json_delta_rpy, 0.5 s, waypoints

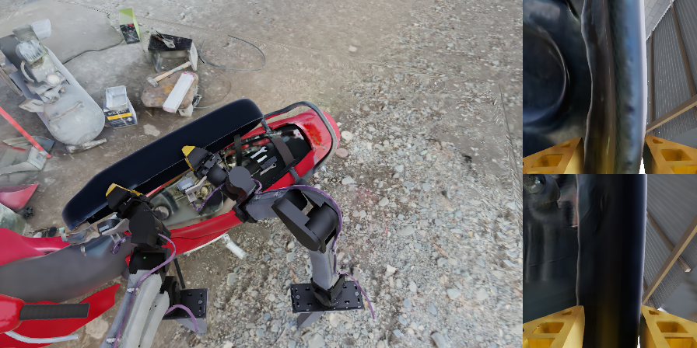R 345 161 870, 54 78 32, -32 -16 93, 29. L 243 334 853, 73 67 11, -34 22 92, 33. Camera -171 -18 1530, 55 -4 -83, -5 -100 1

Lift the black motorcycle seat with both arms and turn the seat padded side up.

{"right": {"position": {"x": -1.0, "y": -1.7, "z": -31.7}, "rotation": {"roll": 0.4, "pitch": 3.3, "yaw": 0.8}, "grip": 0.00}, "left": {"position": {"x": 2.3, "y": 1.1, "z": -30.4}, "rotation": {"roll": 1.7, "pitch": 5.7, "yaw": 0.7}, "grip": 0.00}}
